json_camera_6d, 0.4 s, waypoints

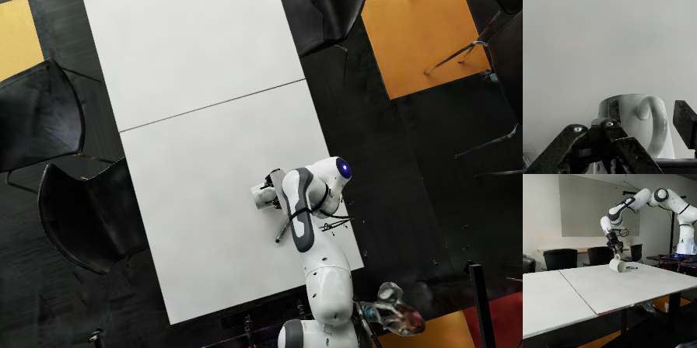R 16 73 1403, -64 27 72, -32 -95 7, 49. Camera 1557, 0 -8 -100
{"arm": {"position": [0.016, 0.073, 1.403], "rotation": [-0.698, 0.185, -0.691, -0.318, -0.946, 0.068], "gripper": 0.049}}

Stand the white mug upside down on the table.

{"arm": {"position": [0.016, 0.075, 1.425], "rotation": [-0.703, 0.172, -0.690, -0.310, -0.947, 0.079], "gripper": 0.037}}
